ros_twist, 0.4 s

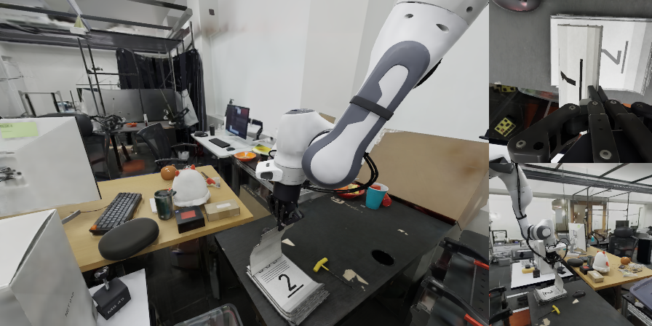R 545 192 221, 8 1 -100, -100 5 -8, 3. Camera 241 588 615, 72 -60 -36, -64 -77 0

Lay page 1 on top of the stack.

twist: {linear: {x: -0.098, y: 0.009, z: -0.105}, angular: {x: 0.00, y: 0.00, z: 0.00}}
gripper: {position: 0.000}
